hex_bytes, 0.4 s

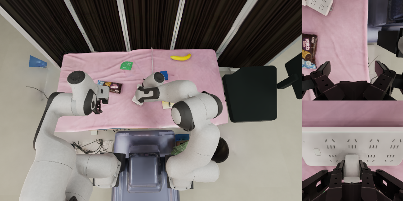R -62 1127 512, -35 91 20, -48 0 -88, 26. L -284 873 294, 1 100 0, 0 0 -100, 85. Camera 1188, 1 94 34, 100 -1 0

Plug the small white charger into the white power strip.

87B82C88A80F6E07F8FF6800800800800800800003
